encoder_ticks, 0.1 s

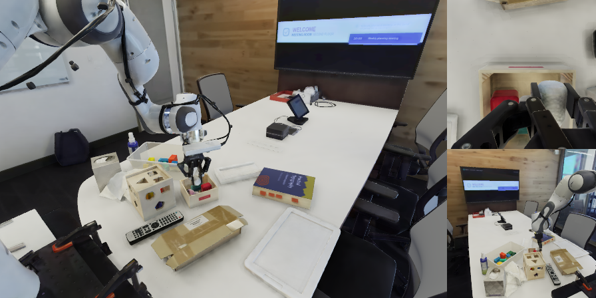R joints 13 50 -3 -100 -8 143 -49, 607 86 111, -9 -15 -98, -91 42 2, 31. Camera 79 -489 643, 69 57 -45, 63 -78 -2
2194,2617,2010,906,1958,3679,1486,31

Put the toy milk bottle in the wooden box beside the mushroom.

2194,2637,2003,933,1957,3684,1490,0
